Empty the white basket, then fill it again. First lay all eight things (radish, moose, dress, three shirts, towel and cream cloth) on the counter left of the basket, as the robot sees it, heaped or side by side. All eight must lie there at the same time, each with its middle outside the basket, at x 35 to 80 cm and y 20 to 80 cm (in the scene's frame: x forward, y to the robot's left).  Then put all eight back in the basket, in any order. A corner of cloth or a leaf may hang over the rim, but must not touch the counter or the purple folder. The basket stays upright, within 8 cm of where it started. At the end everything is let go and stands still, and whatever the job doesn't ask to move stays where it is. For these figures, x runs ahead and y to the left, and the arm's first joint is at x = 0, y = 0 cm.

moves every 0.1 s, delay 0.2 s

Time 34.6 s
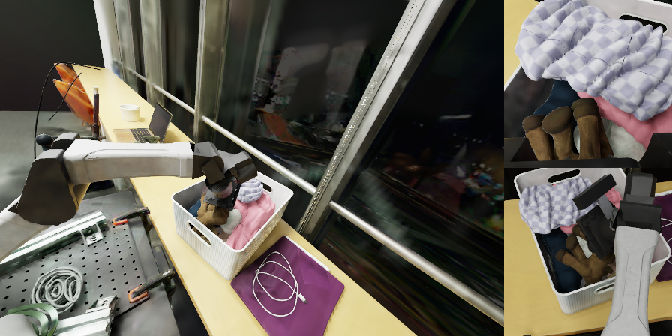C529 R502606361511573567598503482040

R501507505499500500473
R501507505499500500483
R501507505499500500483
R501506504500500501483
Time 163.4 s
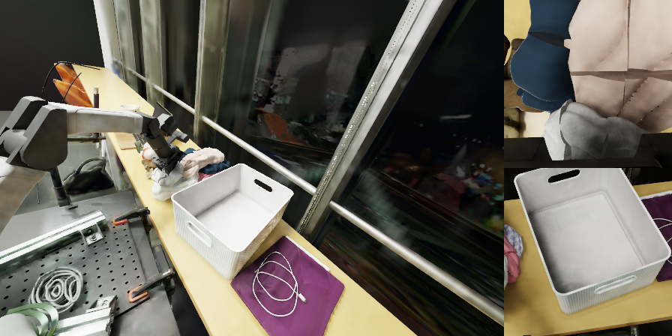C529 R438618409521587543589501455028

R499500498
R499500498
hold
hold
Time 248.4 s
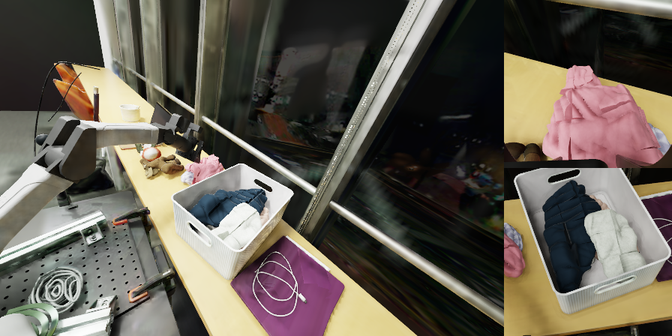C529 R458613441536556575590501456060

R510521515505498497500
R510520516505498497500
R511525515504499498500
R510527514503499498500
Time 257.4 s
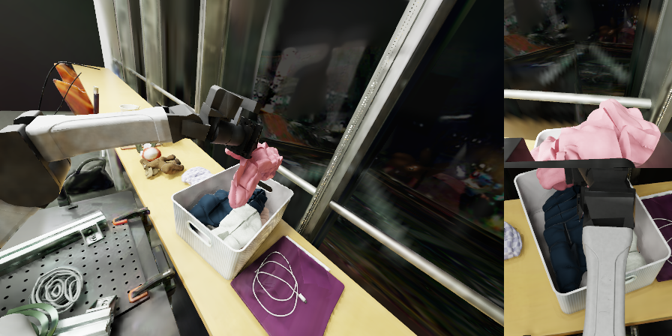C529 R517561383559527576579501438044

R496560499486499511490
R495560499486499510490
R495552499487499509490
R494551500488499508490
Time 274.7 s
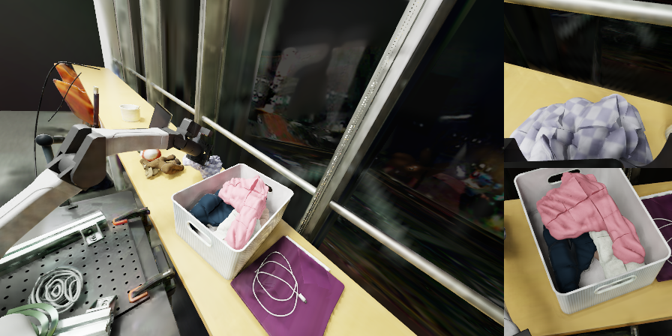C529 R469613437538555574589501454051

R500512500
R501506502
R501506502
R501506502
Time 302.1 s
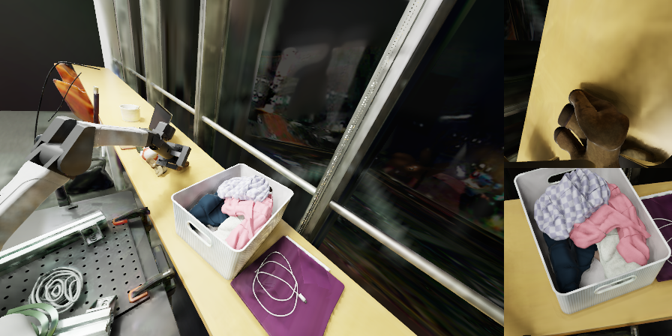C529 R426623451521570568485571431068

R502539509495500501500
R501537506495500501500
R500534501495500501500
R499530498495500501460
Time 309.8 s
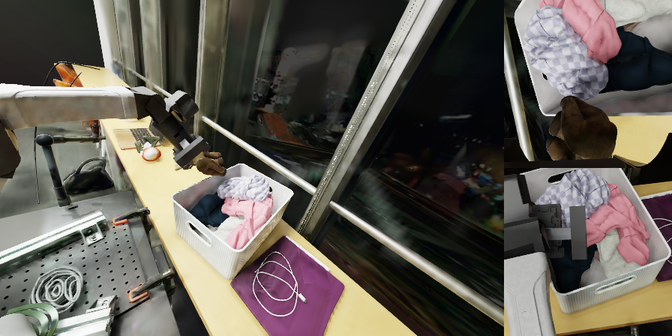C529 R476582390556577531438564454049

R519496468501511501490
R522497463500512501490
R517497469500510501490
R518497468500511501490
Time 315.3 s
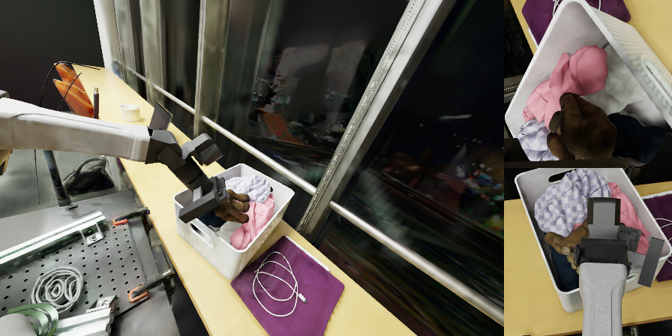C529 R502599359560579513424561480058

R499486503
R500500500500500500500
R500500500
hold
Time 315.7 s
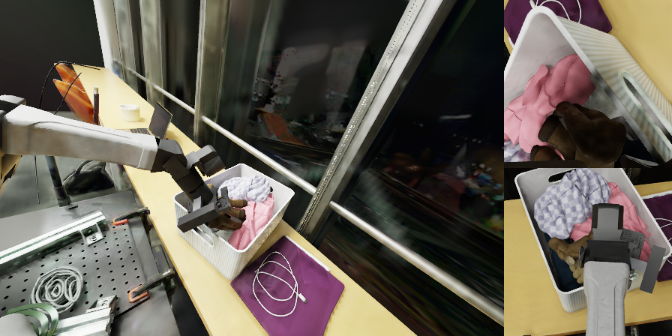C529 R501606356555583508419556480072

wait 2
R497488501
R494477501
R492465501499498500500
R490453502
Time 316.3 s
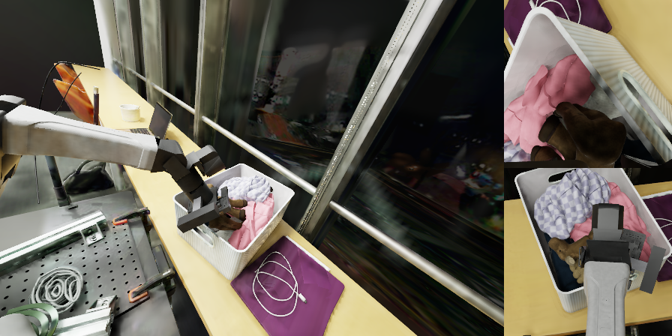C529 R501606356555583507419555480072

R488438506500492497500
R485428509499487495500
R481426510498483495500
R476430511498480496500
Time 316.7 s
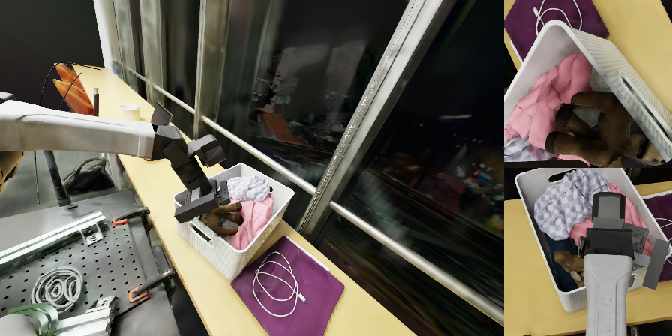C529 R499597355553585505418552478072

R478453510498483499500
R481476509499487501500
R484492509499491502500
R488494510501493501500
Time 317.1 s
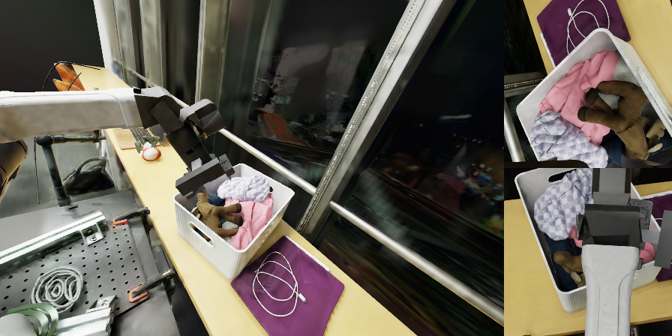C529 R498579355556582509424556468072

R491488512503494499500
R493484512504494497500
R495484511504495497500
R497484509503497496500
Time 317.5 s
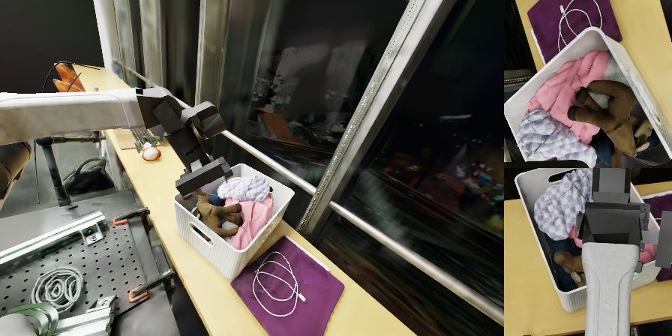C529 R495581354552585508422551463072

R498484506503498496500
R500486503502499496500
R501489500502500497500
R502490499502501497500
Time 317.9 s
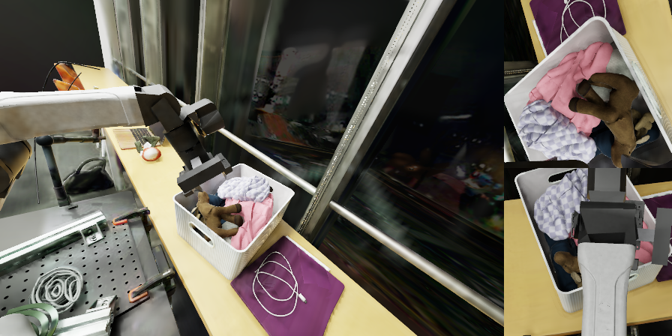C529 R494580357552585511424552461072

R502490499502501497500
R502492499
R502496500
hold
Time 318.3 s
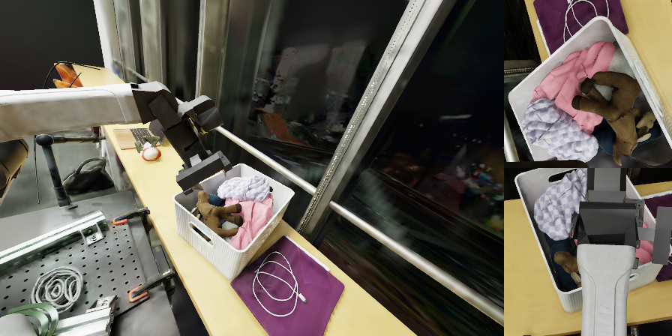C529 R494578357553584513425554461072

R501503500
R501504499
R500504499
R500504500
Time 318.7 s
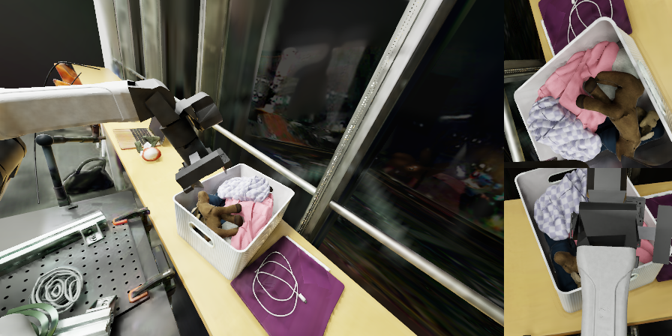C529 R494577357555583513426555462072

R499504500
R499504500
R499504499
R499504499
R492505506498495501500
R484506514496491500500
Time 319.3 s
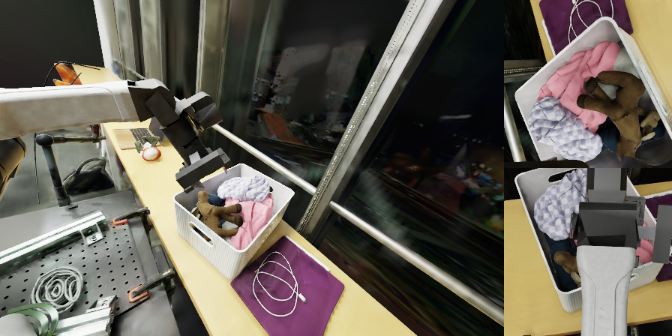C529 R494577357555583514426555462072

R475506523495484498500
R467505530494479496500
R474499524495483495500
R477497523496482494500
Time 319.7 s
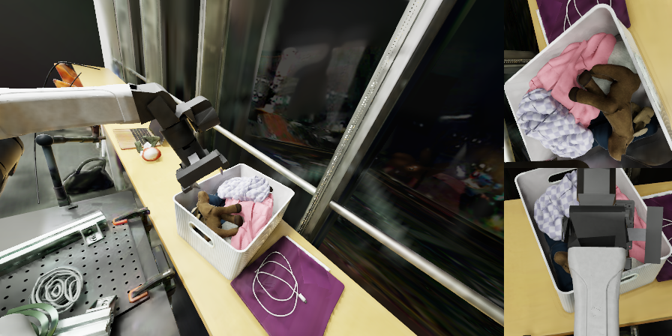C529 R489580361552584515428552454072

R477498524496481493500
R481500518496484495500
R478502521495483495500
R474502526495480494500
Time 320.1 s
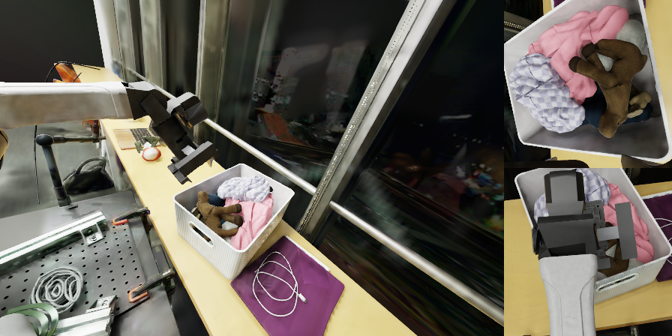C529 R480582369552583521440553440072

R478503521495483495500
R475504522495482494500
R475503523495481493500
R480503519496484494500
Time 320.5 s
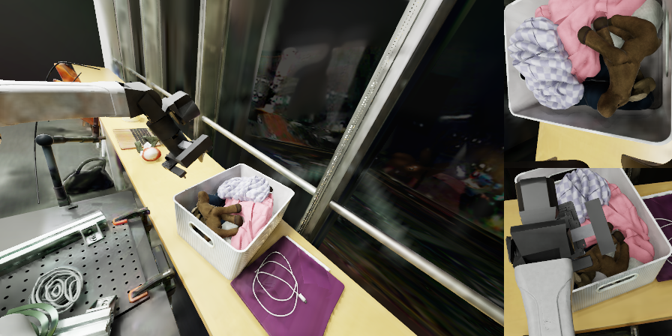C529 R472584377550582526453551428072

R478503522496482494500
R476504524495481493500
R480504519496484494500
R476506522495482494500
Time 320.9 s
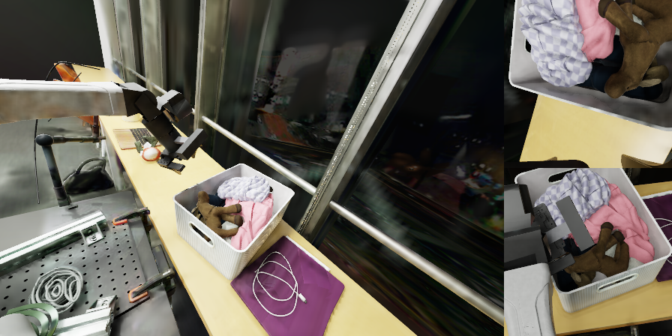C529 R465585384549581531468550420072

R475509523494481493500
R481508519495484494500
R479512522495483494500
R477516524494481493500
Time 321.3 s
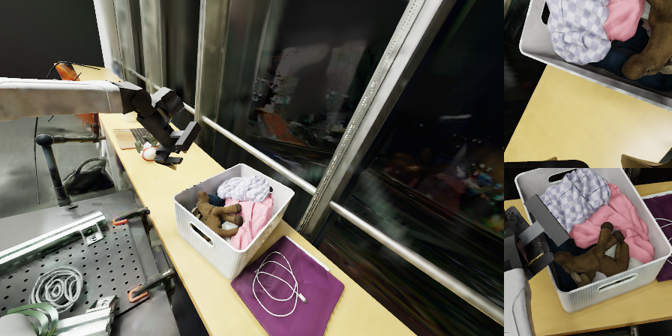C529 R456586391547580537485549414072

R482516520494484494500
R478520524493483494500
R477523526492482494500
R483523522493485495500
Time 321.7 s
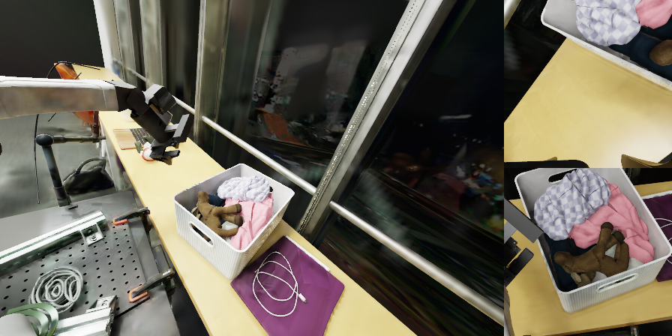C529 R448587397545578543503547412072

R480522525493483493500
R479518527494481492500
R484514524496484493500
R481515527496483492500
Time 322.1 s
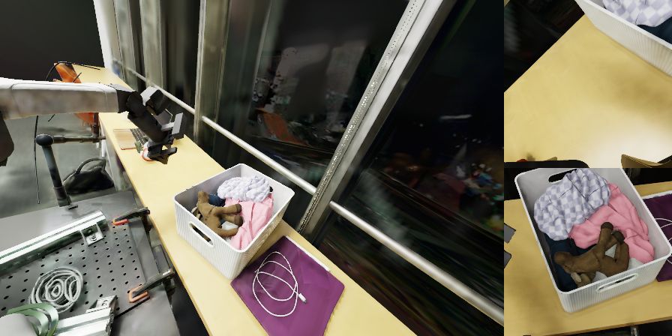C529 R440592404541579546520542411072

R478515530496481492500
R483512526497484493500
R479513529497483492500
R477515530496481491500
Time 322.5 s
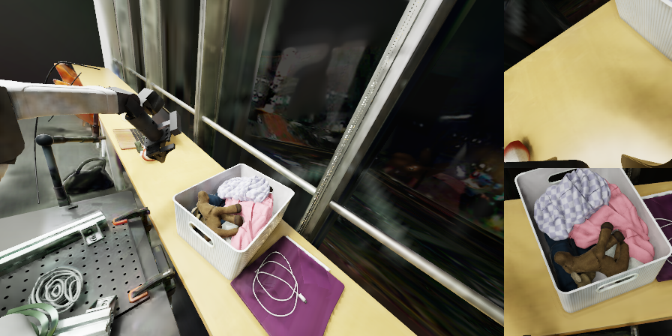C529 R433595411537578550537537415072

R483512526497484492500
R479514529497482492500
R476516529496481492500
R482514526497484493500
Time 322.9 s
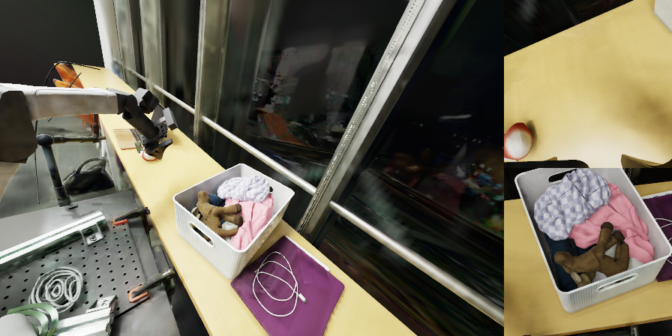C529 R425598418534577554553532421072

R477516527497482492500
R474518527496481492500
R479515524497484493500
R476517526497482492500
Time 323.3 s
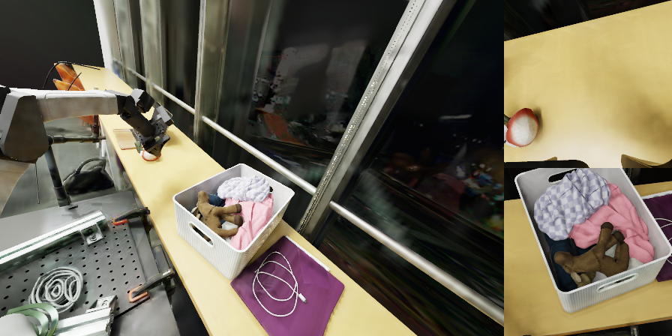C529 R418600425530576558566527430072

R474520526497480491500
R480517523497483492500
R476519525499482491500
R473520527500481490500
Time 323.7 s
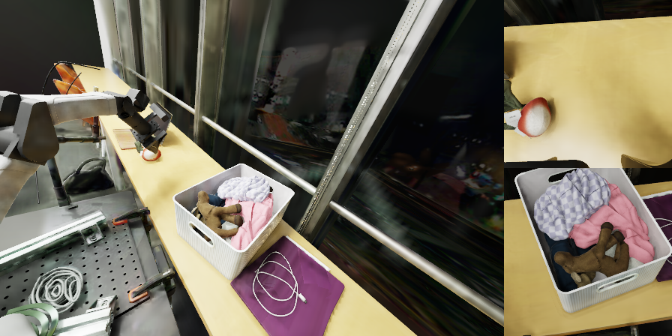C529 R411603433525574562579522442072

R479517522501484491500
R476517527503483490500
R475517528504482489500
R482517525504485491500
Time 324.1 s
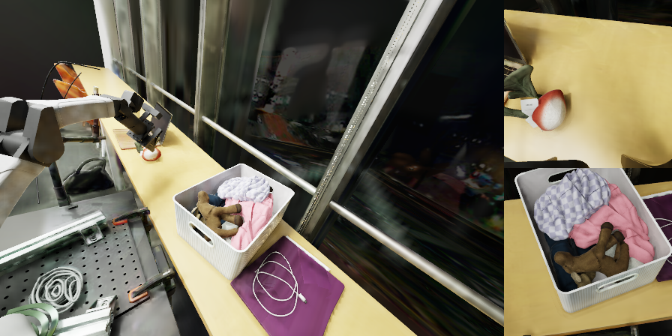C529 R403606439520572566589515456072

R481518525504486491500
R482516524505487491500
R484515523505488491500
R485515521504488492500
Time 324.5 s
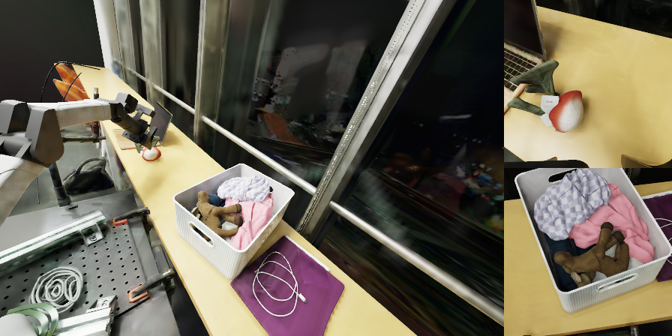C529 R396609445516567572595510470072

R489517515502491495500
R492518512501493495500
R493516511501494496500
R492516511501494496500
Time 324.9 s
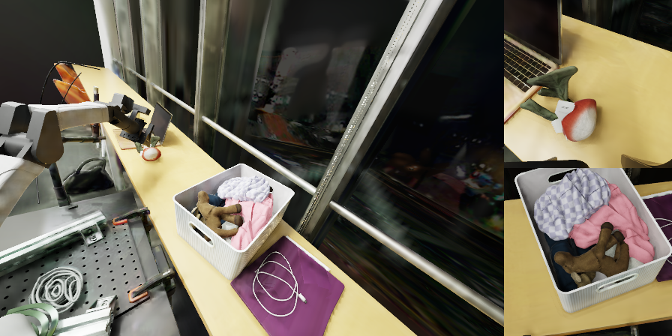C529 R392609450513563577598506479072

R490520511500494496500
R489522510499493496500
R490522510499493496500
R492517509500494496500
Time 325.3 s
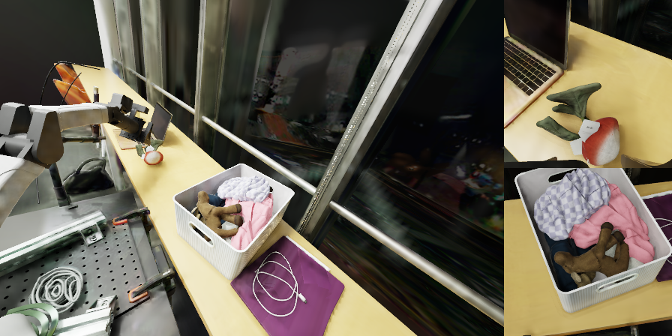C529 R391609452512560579598504483072

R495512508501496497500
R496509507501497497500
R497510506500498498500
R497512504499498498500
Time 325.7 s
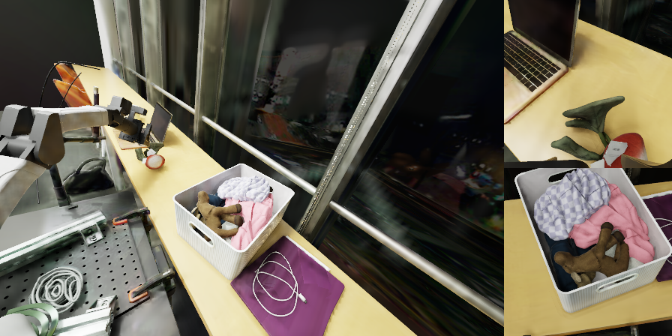C529 R389611454510559580599502486072

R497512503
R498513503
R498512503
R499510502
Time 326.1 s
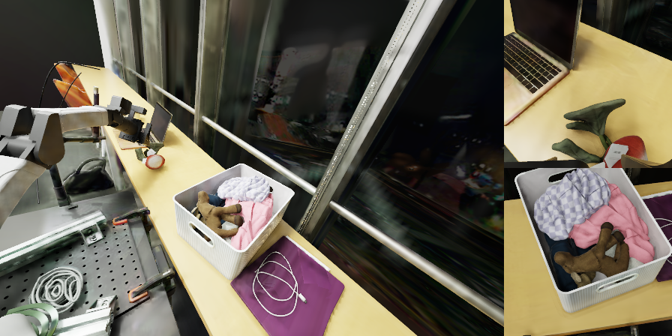C529 R389611454510559580599501487072

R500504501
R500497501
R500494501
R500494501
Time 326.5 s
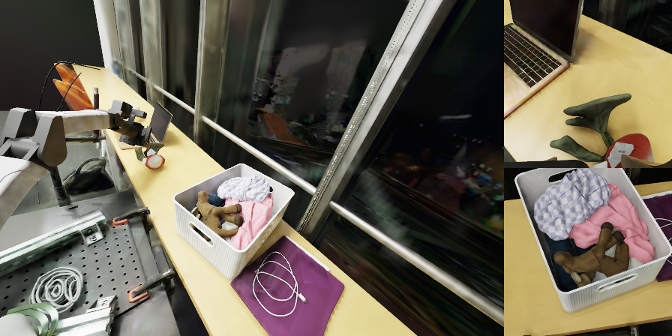C529 R388616455510560579599500488072

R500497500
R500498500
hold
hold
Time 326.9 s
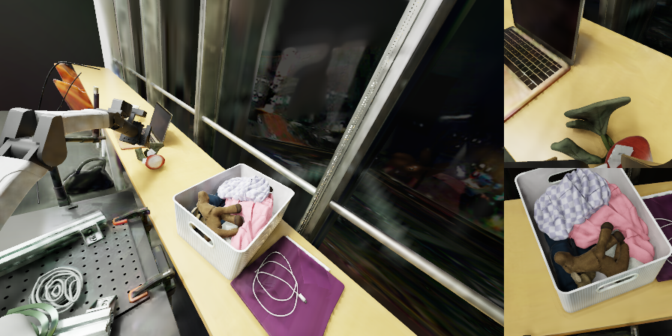C529 R388615455509559580599500488072

hold
R508499491498500501500
R515500483496501501500
R522501475494501501500
R526495472494501501500
R530486475496501501500
R528482478498501500500
R518484482
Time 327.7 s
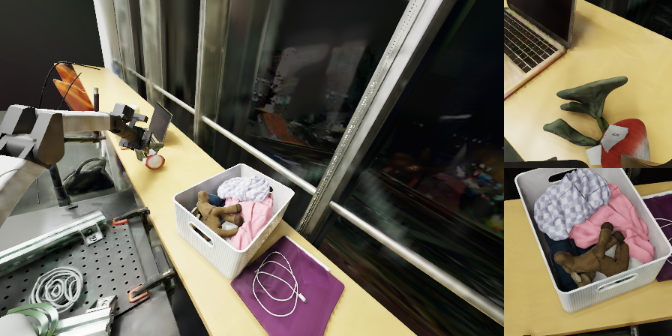C529 R391619449508565575599500489072

R512490483497500500500
R509493485497500501500
R509495484496500501500
R512495482496501501500
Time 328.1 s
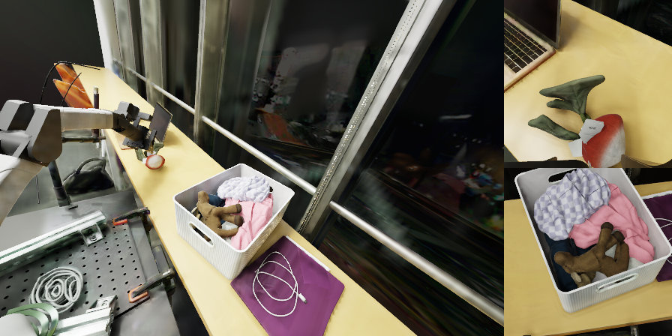C529 R396616446509566575599500488072

R514494482496501500500
R514492482497501500500
R513491483
R510491485
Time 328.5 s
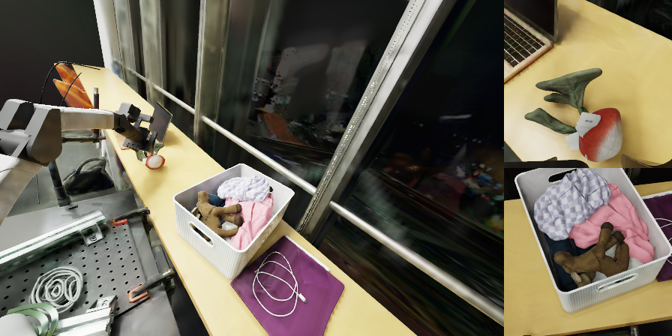C529 R398617444509568573599500488072

R508491488
R507491491
R506492491
R506492491
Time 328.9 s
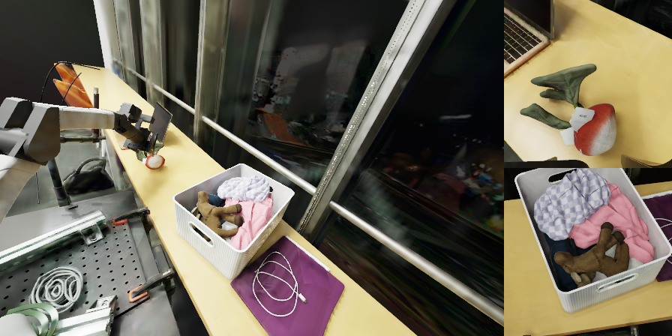C529 R399617442509569572599500488072

R507492491
R506491494
R505493497
R502498498
R499503498
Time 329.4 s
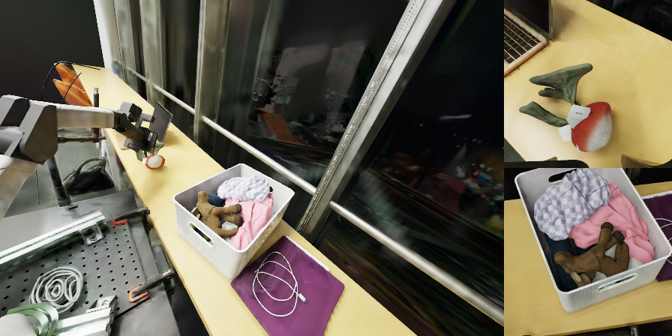C529 R401615440509569572599500487072

R498505498
R498504498
R498504499
R498503500
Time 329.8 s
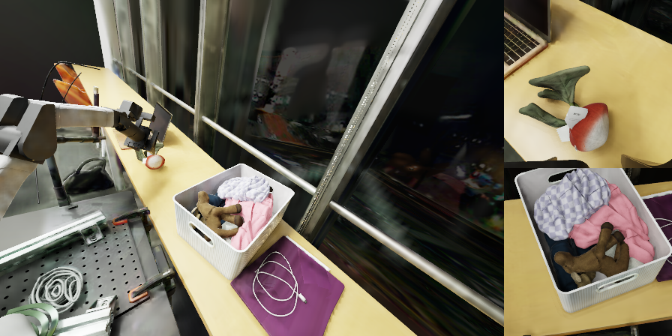C529 R401614440509569572599500487072

R498502500
R499501501
R499502501
R499501501
hold
R500508509504501500500
R502515517508502499500
R503524525512503499500
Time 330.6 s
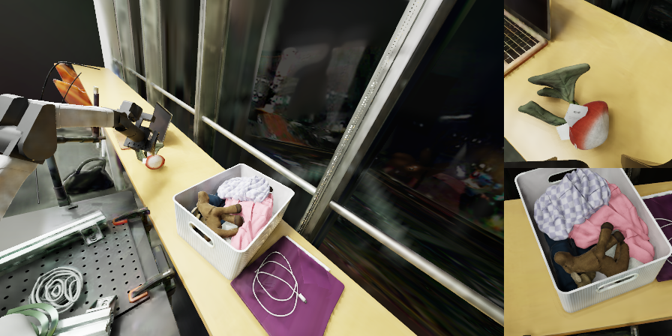C529 R401615440509569572599500487072

R505528532515504498500
R506529533514503498500
R506531531511504499500
R505532525508503499500
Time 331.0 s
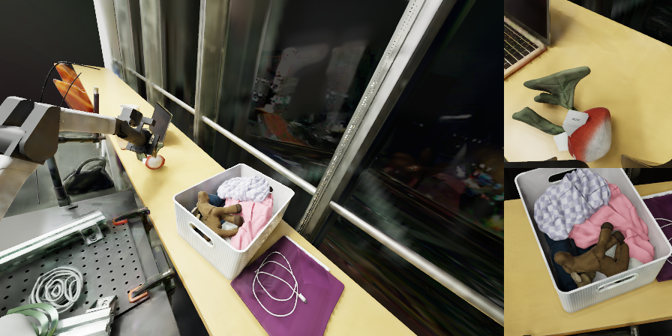C529 R402620444510563577599500487072

R505531521506503499500
R505529519504503500500
R505529518503503500500
R505522516503503500500
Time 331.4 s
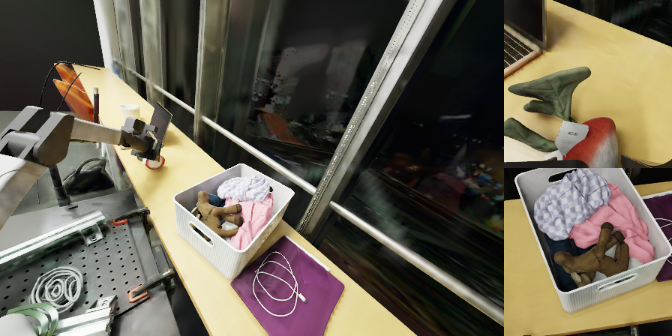C529 R403629450511558581599500486072

R504513514504503500500
R504504512504503500460
R504499512505503500460
R504499511504503500460
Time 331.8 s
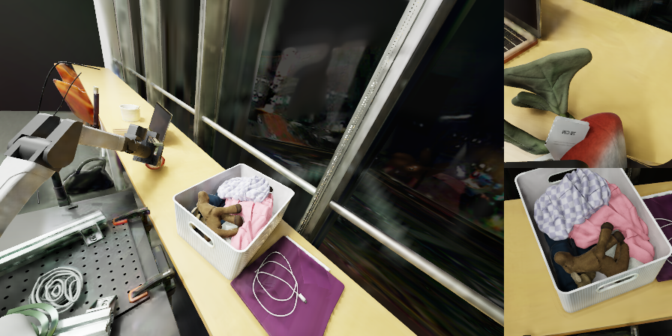C529 R403636451511559580599500486067

R503501510504503500460
R503502510504503500460
R503502508503502500460
R502487503
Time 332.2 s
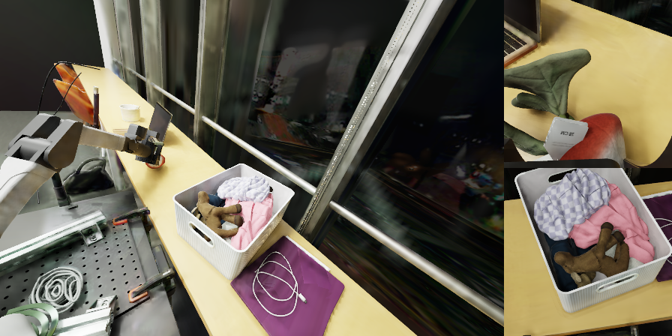C529 R403635452512558581599500485053

R501472499
R500452494
R499434490
R499422488
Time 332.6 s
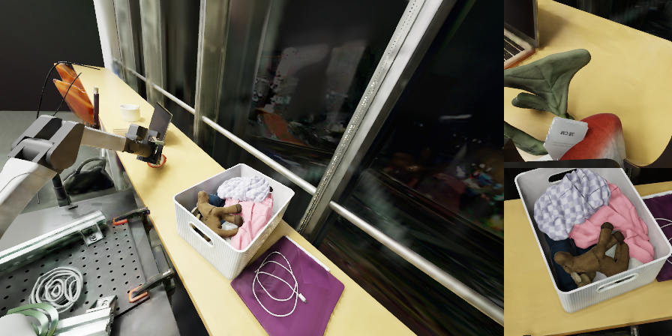C529 R404635454513556581599500484053

R499428491
R499431491503500500490
R499455490
R499475488
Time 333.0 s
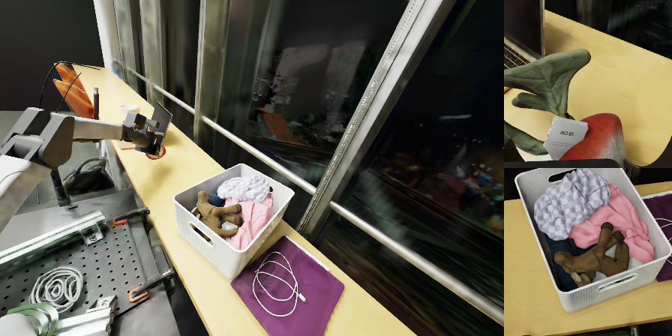C529 R404620453513556582599500484053

R498486487497500500490
R498487488
R499485491
R499484491
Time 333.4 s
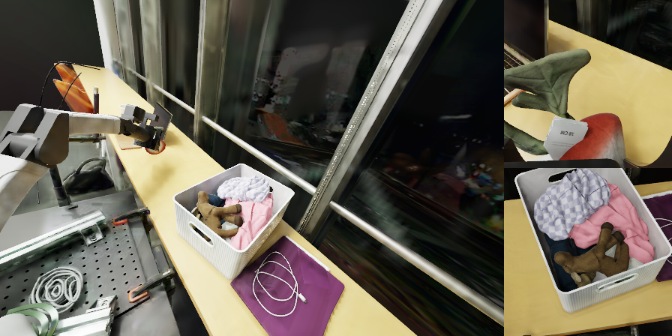C529 R404615453513555582599500484053

R499485493
R499487495
R500494497
R500504498
